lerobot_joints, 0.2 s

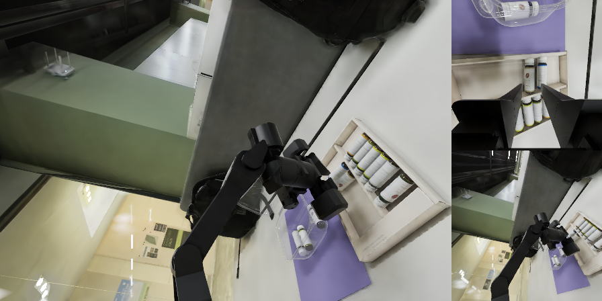R joints -14 152 128 -50 -15 -99, 560 -92 65, 32 19 -93, 95 -7 32, 32. Camera 195 -382 390, 78 61 -13, 5 -28 -96
{"j1.pos": -13.8, "j2.pos": 151.5, "j3.pos": 127.9, "j4.pos": -50.2, "j5.pos": -15.1, "j6.pos": -99.5, "grip.pos": 37}

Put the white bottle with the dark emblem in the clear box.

{"j1.pos": -13.6, "j2.pos": 152.8, "j3.pos": 129.6, "j4.pos": -50.8, "j5.pos": -14.6, "j6.pos": -99.4, "grip.pos": 38}
